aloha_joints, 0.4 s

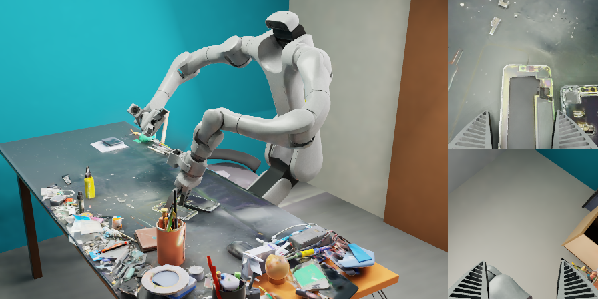R joints -24 -75 -83 -99 113 0 64, 342 -75 323, 28 92 27, 68 0 -73, 90. L joints 20 45 67 -114 -54 68 -9, 326 3 23, 19 -40 -90, -91 -41 -1, 82. Base. Camera 1062 1447 830, -52 -78 -34, -83 55 0
[0.354, 0.782, 1.165, -1.998, -0.944, 1.190, -0.149, 0.68, -0.419, -1.311, -1.446, -1.734, 1.979, -0.001, 1.114, 0.75, 0.000, 0.000, 0.000]

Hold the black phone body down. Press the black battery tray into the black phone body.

[0.315, 0.794, 1.221, -1.994, -1.001, 1.156, -0.107, 0.69, -0.467, -1.310, -1.392, -1.734, 1.974, -0.015, 1.111, 0.75, 0.000, 0.000, 0.000]
